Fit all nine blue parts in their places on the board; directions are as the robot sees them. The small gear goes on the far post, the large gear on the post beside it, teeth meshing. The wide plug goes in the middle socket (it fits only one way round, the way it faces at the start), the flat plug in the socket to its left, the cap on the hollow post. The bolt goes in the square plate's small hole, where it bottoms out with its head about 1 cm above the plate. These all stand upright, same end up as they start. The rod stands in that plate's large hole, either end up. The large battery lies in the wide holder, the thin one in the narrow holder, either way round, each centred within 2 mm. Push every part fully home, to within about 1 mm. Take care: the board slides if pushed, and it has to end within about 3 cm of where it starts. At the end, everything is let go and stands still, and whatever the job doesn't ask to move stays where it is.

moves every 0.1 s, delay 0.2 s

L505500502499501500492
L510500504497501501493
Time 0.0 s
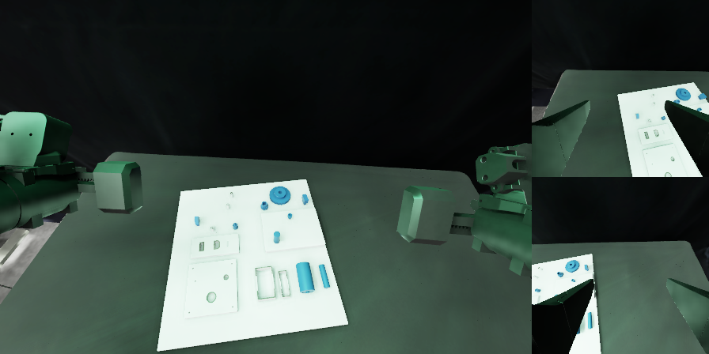C550 R565570294506565576599502490086 L439568307506562578600499493086

L523503510494502502486
L532506514492503502489
L543519519489505502481
L549529522487505503493
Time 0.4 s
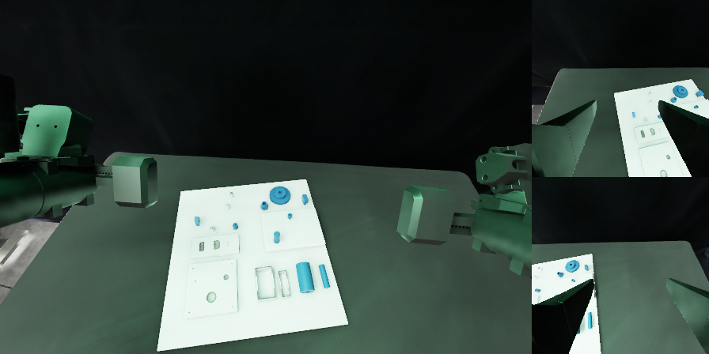C550 R565570294506565576599502490086 L446569310507567574600500491065

L557545525485506503479
L560553526485507503495
L560561526485507503484
L560564526485508502500
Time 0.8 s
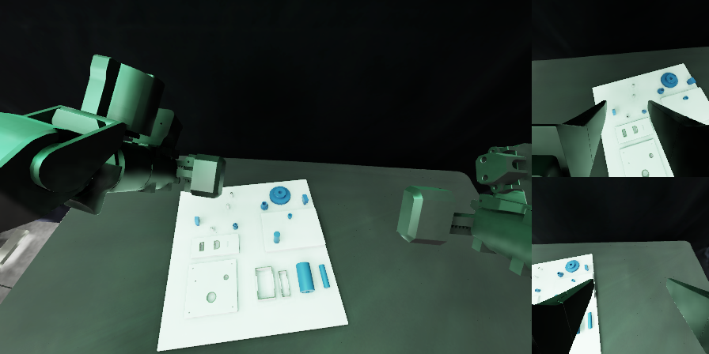C550 R565570294506565576599502490086 L466583319509580560598502483039

L555563524486507502494
L549561521488506501506
L537553517491505501500
L529546514493504501500
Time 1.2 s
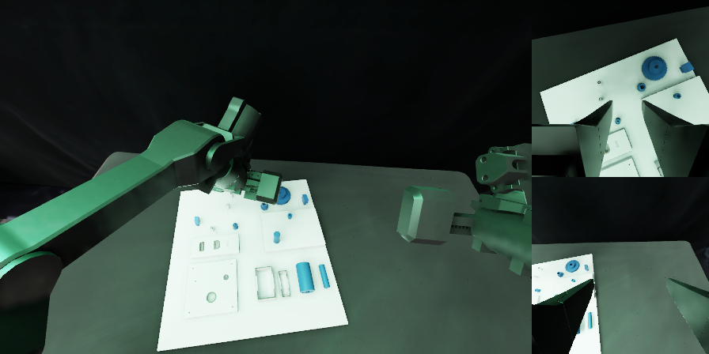C550 R565570294506565576599502490086 L487606327511590543596501473033

L517530508496502500500
L508520504
L503508501
L501502500
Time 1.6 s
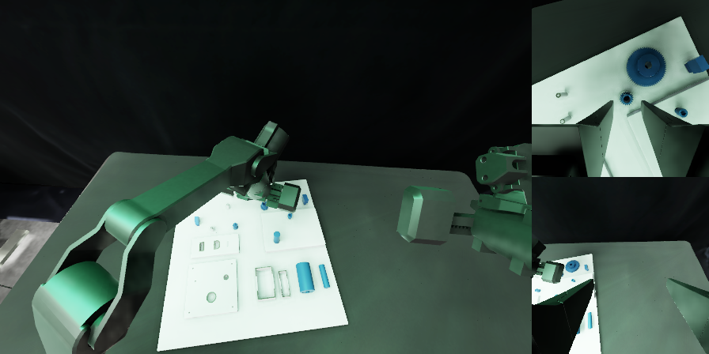C550 R565570294506565576599502490086 L499626333511594533595499469031

hold
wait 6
L499503501499501501500
L500506502
L500512502498500501500
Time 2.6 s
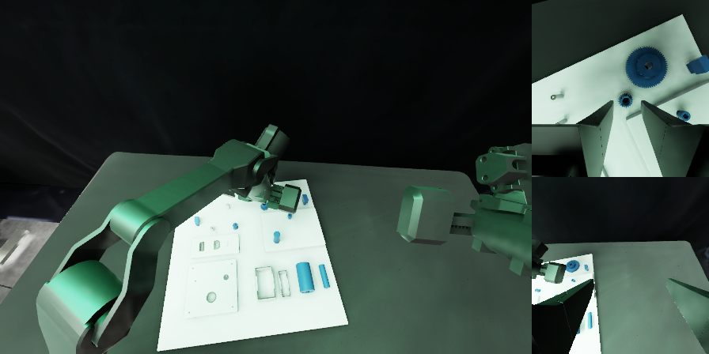C550 R565570294506565576599502490086 L499627333512594533595499469031

L499516502497500501500
L499514501
L499510500
L499506500500501501475
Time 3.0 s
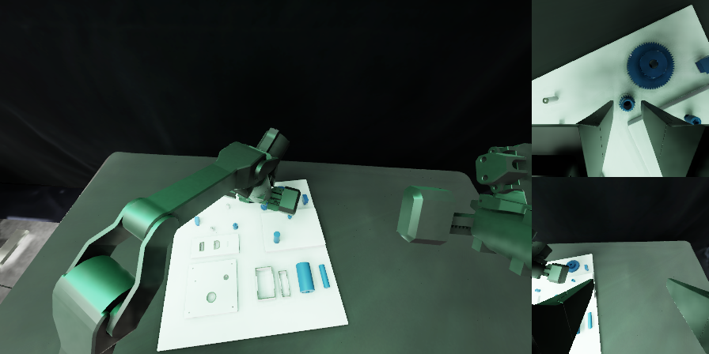C550 R565570294506565576599502490086 L499631333511595530595500468031

L500503500500501501475
L500501499500500500488
hold
hold
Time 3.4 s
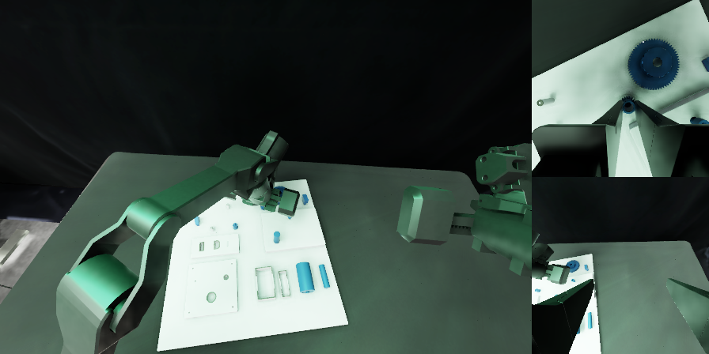C550 R565570294506565576599502490086 L499633334511595530595500468011

hold
L498493501
L496486502
L483480506
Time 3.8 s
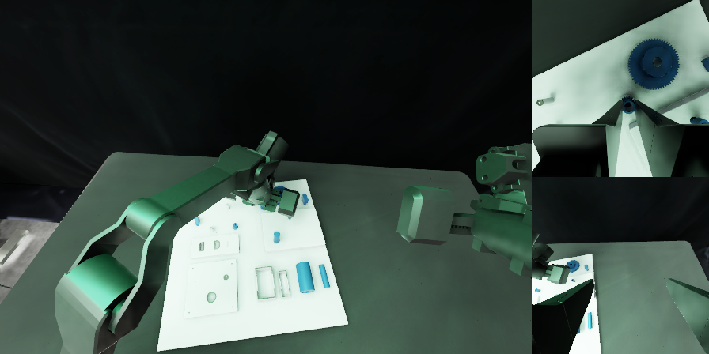C550 R565570294506565576599502490086 L499633334511595530595499468011

L470477511
L458486516
L454495518
L460504515
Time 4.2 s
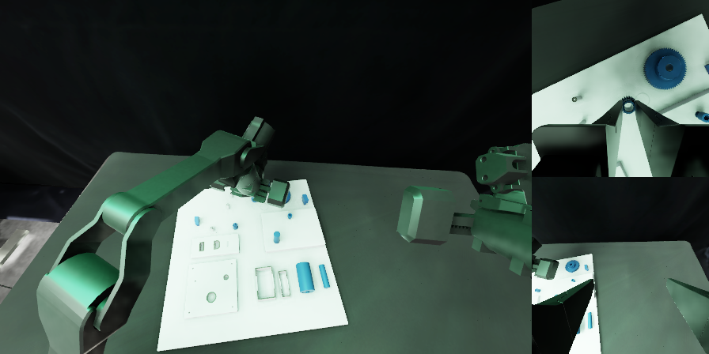C550 R565570294506565576599502490086 L491626337510595530595499468011

L468507512
L485507505
L494505502
L500502500
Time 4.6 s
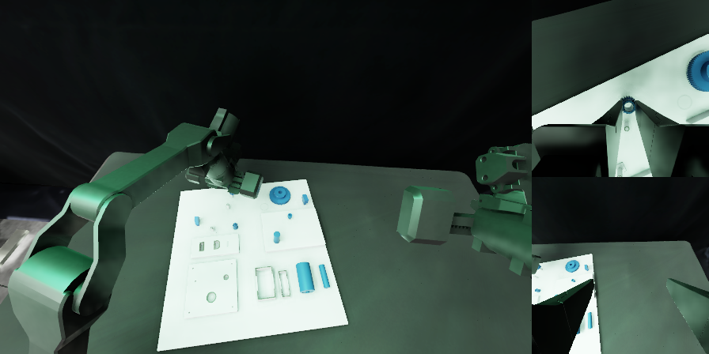C550 R565570294506565576599502490086 L477627342511595530595499469011

hold
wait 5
L499501500
L499502499
L500503500
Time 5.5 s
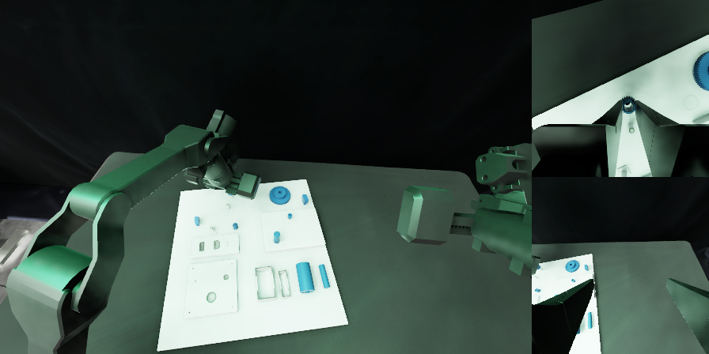C550 R565570294506565576599502490086 L475628343511595530595499468011

L500504500
L500504500
L500504500
L500504500
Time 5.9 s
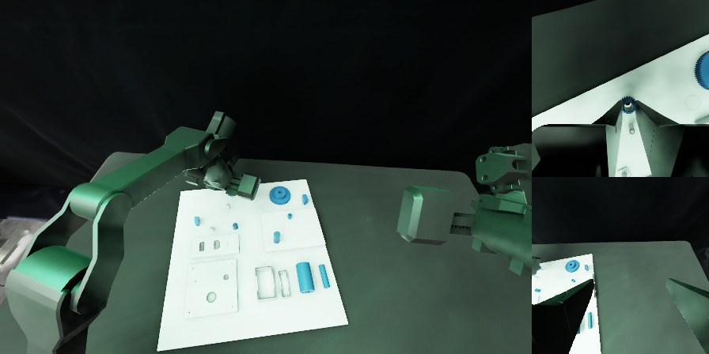C550 R565570294506565576599502490086 L475629343511595530595499468011

L500505500
L500506500
L500506500
L500506500
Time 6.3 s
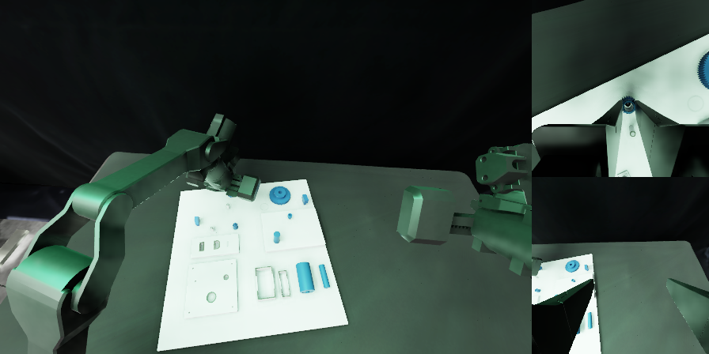C550 R565570294506565576599502490086 L475630343511595530595499468011

L500505499
L500505499
L499505500
L499505500
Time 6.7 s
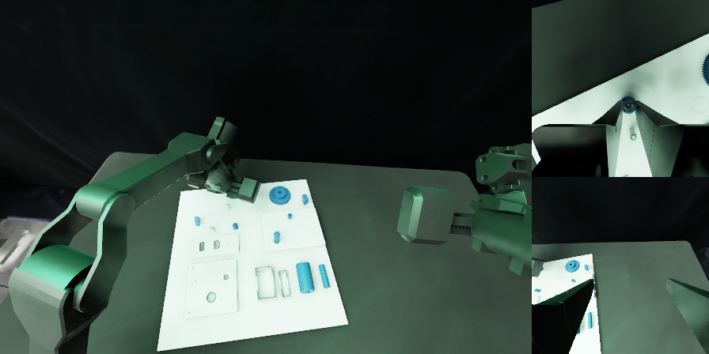C550 R565570294506565576599502490086 L475632343511595530595499468011

L499506500
L500504500
L499503499
L499503499
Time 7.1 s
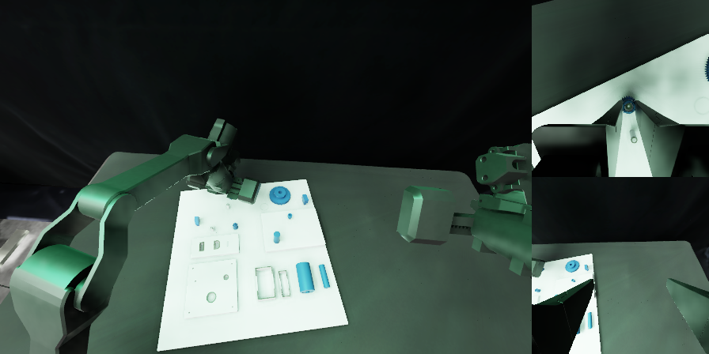C550 R565570294506565576599502490086 L475633343511595530595499468011

L499503499
L499503499
L499503499
L500503499
L500500500
L500500500
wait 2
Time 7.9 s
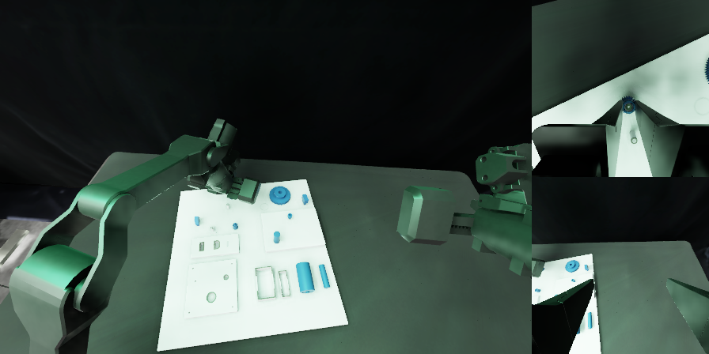C550 R565570294506565576599502490086 L476633343511595530595499468011

hold
L500500500500500500521
L500498500500500500521
L500498500500500500515
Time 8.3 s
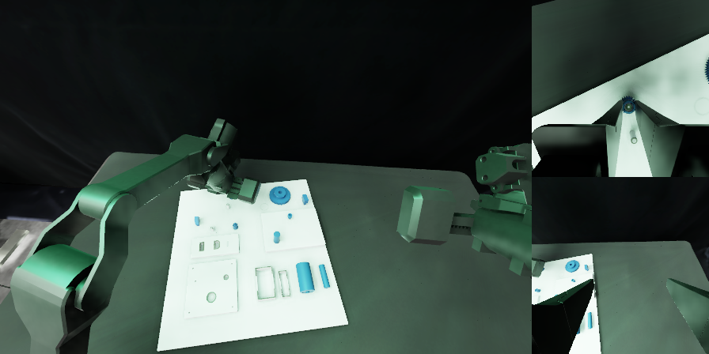C550 R565570294506565576599502490086 L476633343511595530595499468014

L500496501
L501490501
L501483501
L512477501503500499500
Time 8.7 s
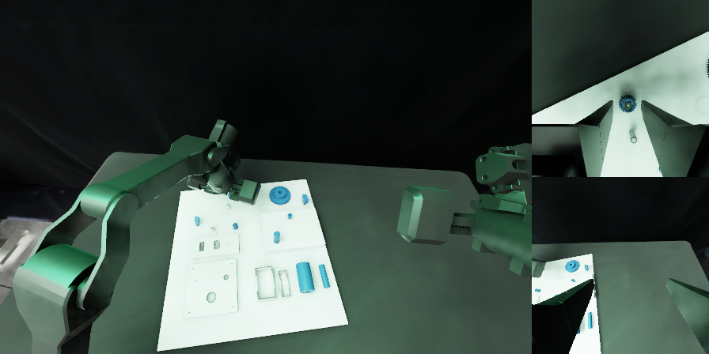C550 R565570294506565576599502490086 L476634342511595529595499468032

L521476501504500499500
L538483501506500498506
L548491502507500498506
L555498501507500498508
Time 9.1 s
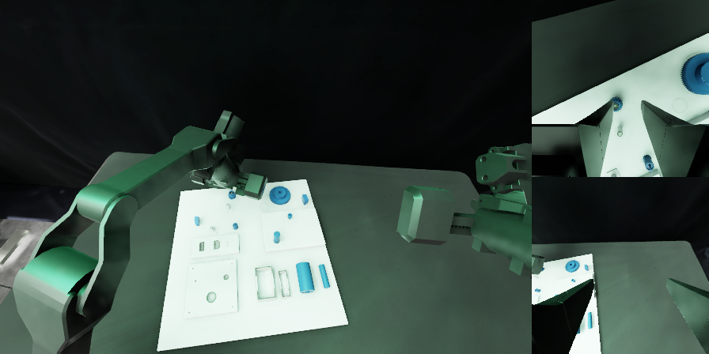C550 R565570294506565576599502490086 L481627342512594532595499468032

L557498501507500497500
L548501502507500498506
L539504501506500498500
L522504501503500499506
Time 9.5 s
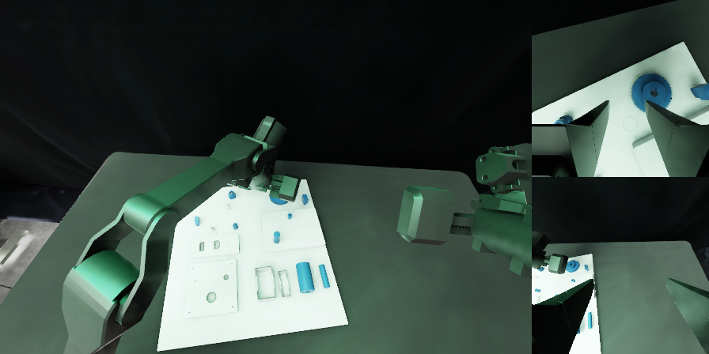C550 R565570294506565576599502490086 L503627342514591540595499468041

L510503501
L503500502
L501498502
L500497501
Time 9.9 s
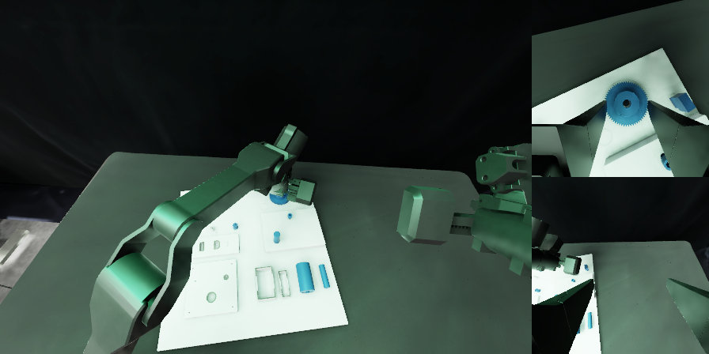C550 R565570294506565576599502490086 L511629342515589542595500467047

L500496501
L500497501
L501496501
L500497501
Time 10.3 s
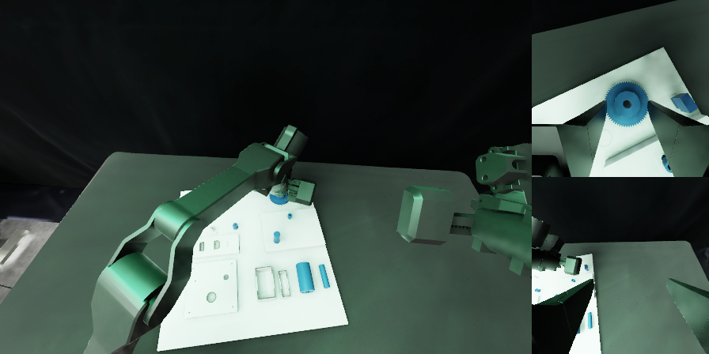C550 R565570294506565576599502490086 L511630342515589542595500468047

hold
hold
hold
hold
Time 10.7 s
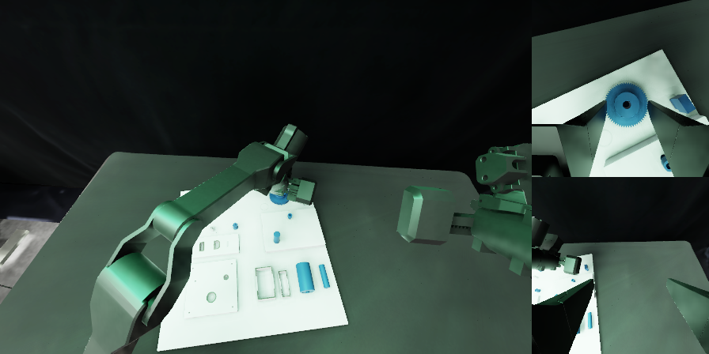C550 R565570294506565576599502490086 L511629343515589543595500468047

L501502500
L500503502
L500506502
L500509502501500500500
L500509501
L499508500
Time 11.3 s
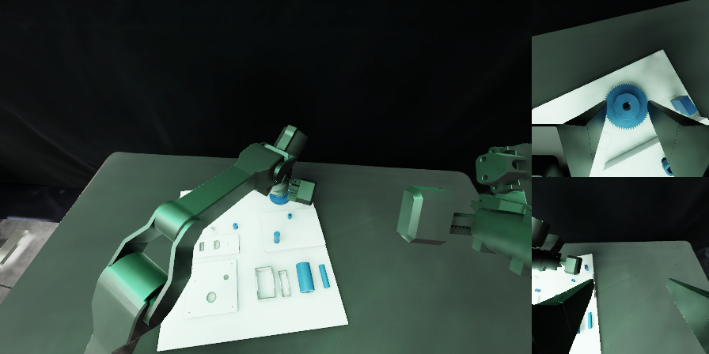C550 R565570294506565576599502490086 L511631343515589543595500468047

L499504500500500500473
L500502500500499500473
L501501500500500500486
L500501500499500500493
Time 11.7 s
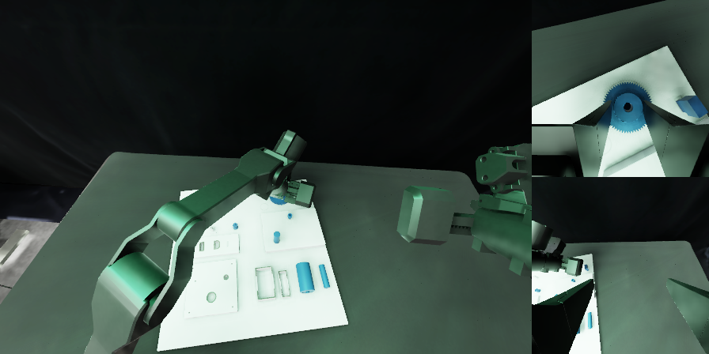C550 R565570294506565576599502490086 L511633343515589544595500468032

L500501499499500500493
L500501500500500500493
L498494499
L496486499
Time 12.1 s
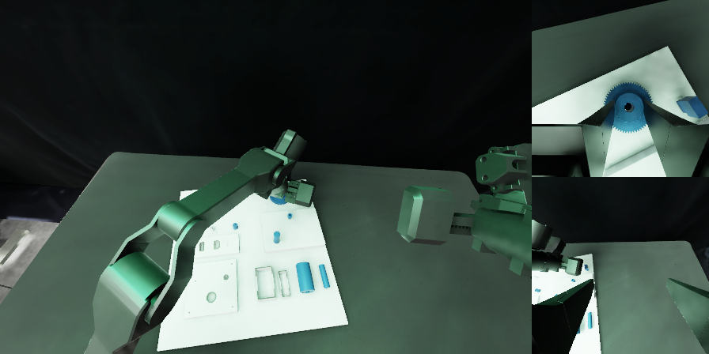C550 R565570294506565576599502490086 L511633343515589544595500468029

L482480494
L470477491
L454488487
L446497484
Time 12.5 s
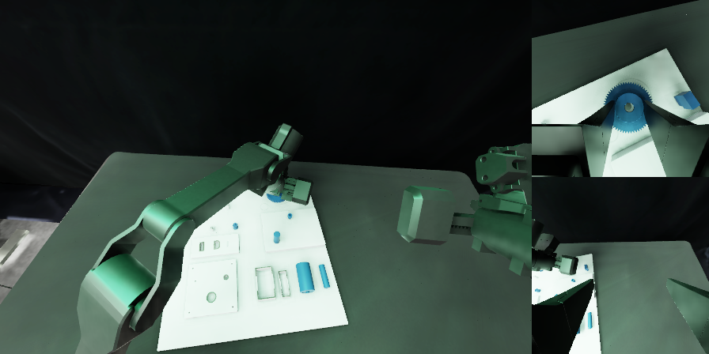C550 R565570294506565576599502490086 L508628342515589544595500468029

L443504484
L445503484
L456505487
L467507491
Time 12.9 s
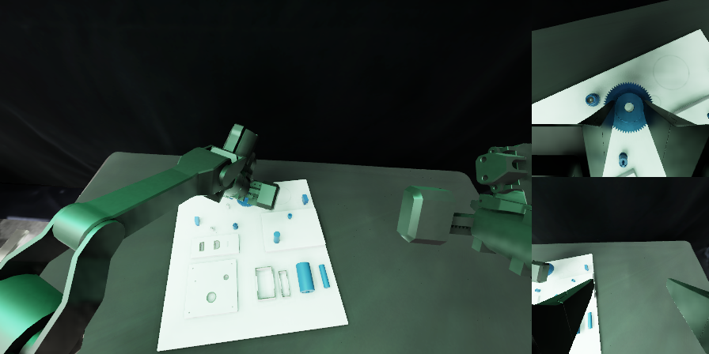C550 R565570294506565576599502490086 L485625336515589544595500468029

L485506495
L495505498
L500503500
hold
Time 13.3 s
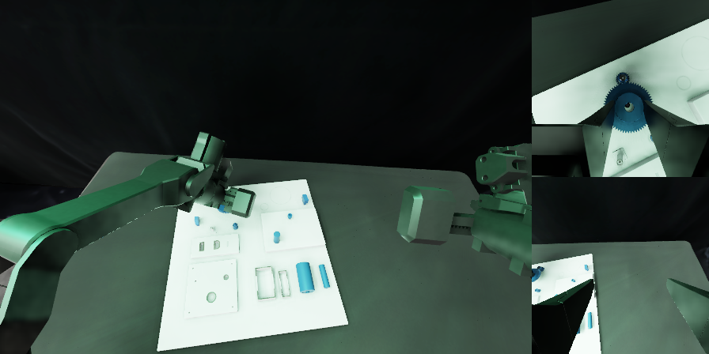C550 R565570294506565576599502490086 L474627333515589544595499468029

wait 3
L499501500
L498501500
L499502500
L500504500
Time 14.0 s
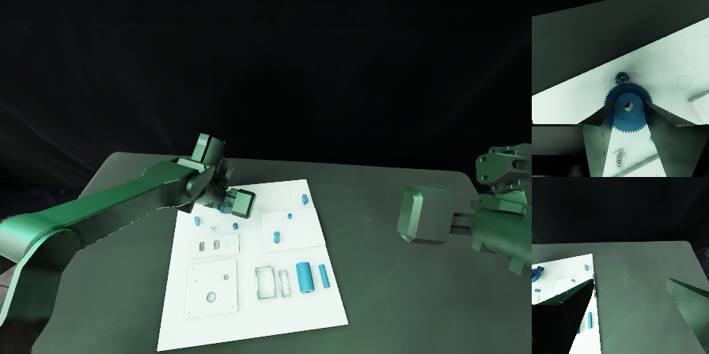C550 R565570294506565576599502490086 L474628333515589544595499468029

L500504500
L500504500
L501505500
L500505500
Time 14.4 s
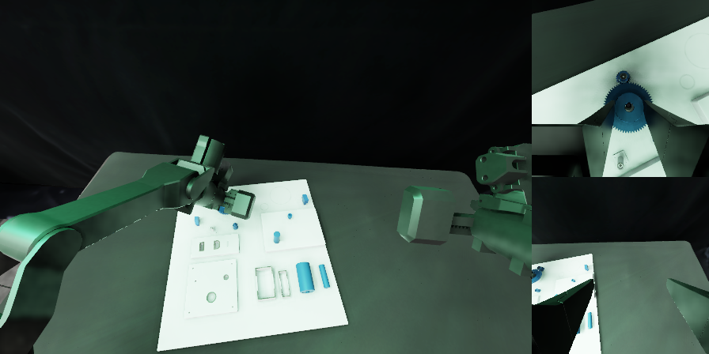C550 R565570294506565576599502490086 L474629333515588544595499468029

L500505499
L500505499
L500506500
L500505500
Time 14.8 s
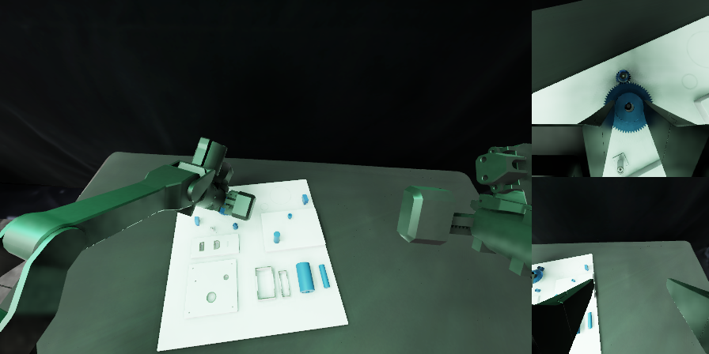C550 R565570294506565576599502490086 L474630333515588544595499468029

L500506499
L500504500
L500505500
L500505499
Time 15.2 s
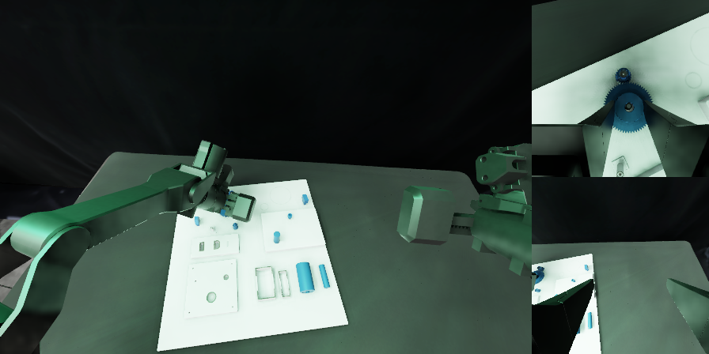C550 R565570294506565576599502490086 L474632333515588544595499468029

L500504499
L500500500
hold
hold
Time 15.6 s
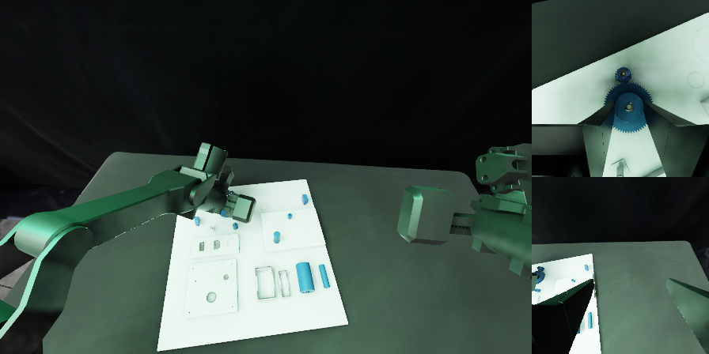C550 R565570294506565576599502490086 L474633333516588545595499468029

hold
hold
L500499500501500500520
L500498500501500500520
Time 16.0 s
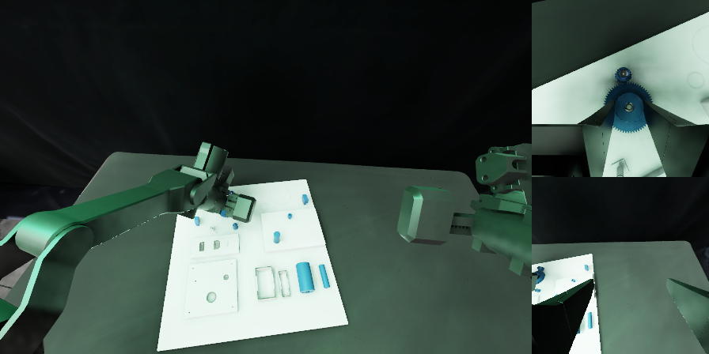C550 R565570294506565576599502490086 L474633333515588544595499468029

L499499500500500500513
hold
L500493500
L501488500
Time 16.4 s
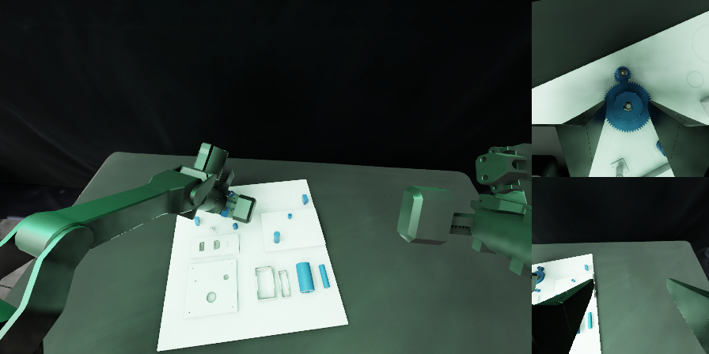C550 R565570294506565576599502490086 L474633333516588544595499468048

L503482493498498500500
L506479486496495500500
L510487477493492501491
L512498471491490502491
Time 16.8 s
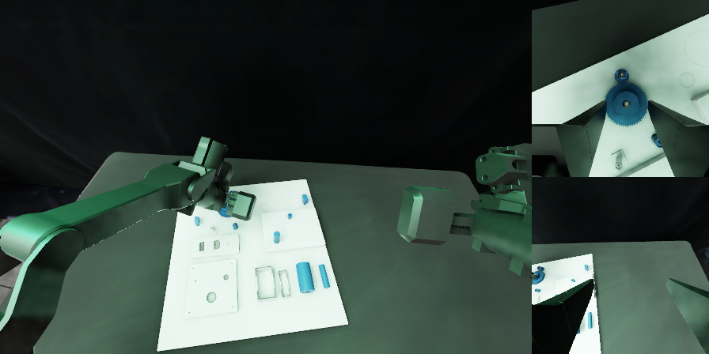C550 R565570294506565576599502490086 L474628332515589543595499469048

L511507471491491502492
L510509475493492502500
L506508485496495502491
L503505494498497501500
